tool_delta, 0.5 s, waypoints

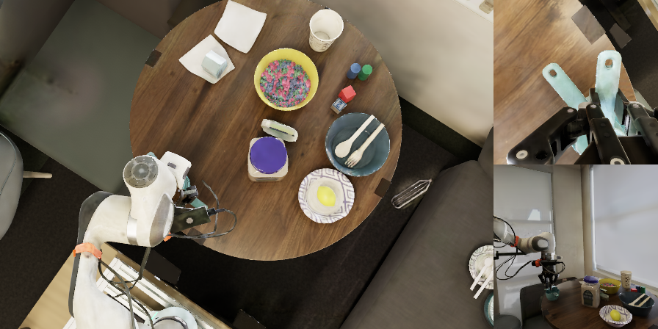R -175 1377 93, 9 99 -13, -95 5 -32, 21. Camera 1481, 0 99 14, 100 0 0

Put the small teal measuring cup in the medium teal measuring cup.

R497503523502499500479
